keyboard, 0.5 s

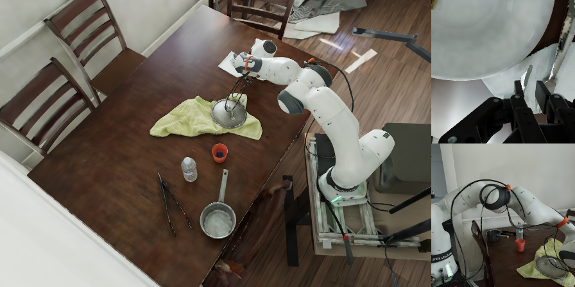R 162 1331 1210, -25 86 45, -87 0 -50, 22. Camera 1363, 0 89 46, 100 0 0

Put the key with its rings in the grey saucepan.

> d13 r45 s11 k2 q8 l2
